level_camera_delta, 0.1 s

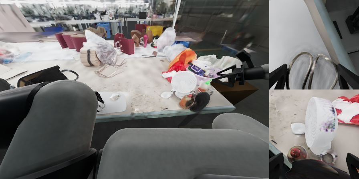R 457 271 363, -53 61 58, 74 0 67, 89. L -243 492 315, 67 72 -16, -25 1 -97, 70. Base. Camera 532, 0 71 70, 100 0 0

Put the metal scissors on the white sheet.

R500500500500500500499 L495511502500498499460 B500500500
